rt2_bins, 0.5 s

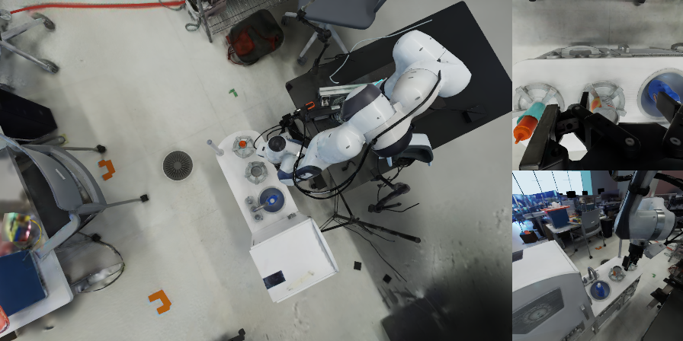R 533 47 182, 0 10 -99, -4 99 10, 87. Camera 683 155 1511, -3 -8 -100, -92 40 0

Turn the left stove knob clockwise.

0 128 128 128 128 128 128 1
